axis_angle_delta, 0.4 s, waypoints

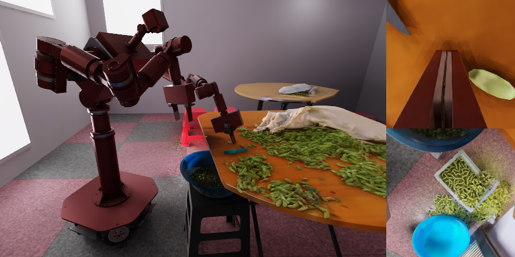R 406 -147 169, 18 2 -98, 90 -41 15, 74. L 602 36 16, 41 -7 -91, -91 -1 -41, 0. Camera 738 -924 428, -33 88 -34, 94 35 0

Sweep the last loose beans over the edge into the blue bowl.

right position: -0.1 0.1 -0.4; rotation: -0.53 0.69 0.49 0.5; gripper: 7.4
left position: -2.7 0.1 0.0; rotation: 0.95 -0.03 -0.32 0.5
